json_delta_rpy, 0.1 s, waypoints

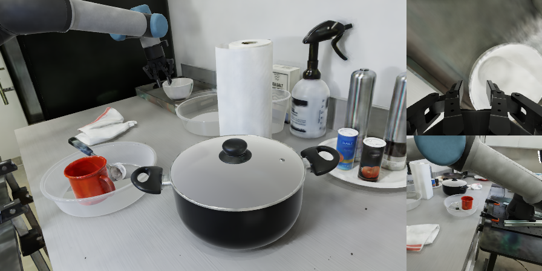R 816 379 85, 12 -13 -98, 70 -69 18, 35. Camera 259 -679 392, 51 74 -44, 79 -60 -9

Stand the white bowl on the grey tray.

{"arm": {"position": {"x": -0.9, "y": 0.2, "z": 0.9}, "rotation": {"roll": 0.3, "pitch": 0.2, "yaw": -0.3}}}
